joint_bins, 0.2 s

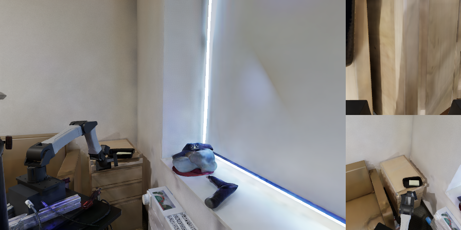R joints 17 166 97 29 -18 67, 525 255 -48, 60 51 -62, -37 -50 -78, 28. Camera -395 -813 522, 89 45 -13, 45 -89 2

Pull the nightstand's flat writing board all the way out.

120 119 102 143 122 122 63
